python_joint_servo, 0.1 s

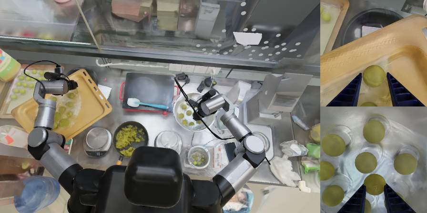R joints -67 -62 64 -81 -87 67 -116, 455 -246 85, 13 21 -97, 86 -50 1, 32. L joints -55 70 -36 -51 72 60 76, 542 548 164, 49 17 -86, 34 -94 0, 47. Camera 73 -32 1195, 35 2 -94, 9 -100 2
right.servo_j([-1.177, -1.077, 1.113, -1.417, -1.513, 1.177, -2.028])
right.gripper.move(0.032)
left.servo_j([-0.961, 1.225, -0.635, -0.885, 1.251, 1.044, 1.333])
left.gripper.move(0.047)

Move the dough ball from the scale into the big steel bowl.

right.servo_j([-1.176, -1.076, 1.114, -1.415, -1.512, 1.175, -2.029])
right.gripper.move(0.047)
left.gripper.move(0.042)
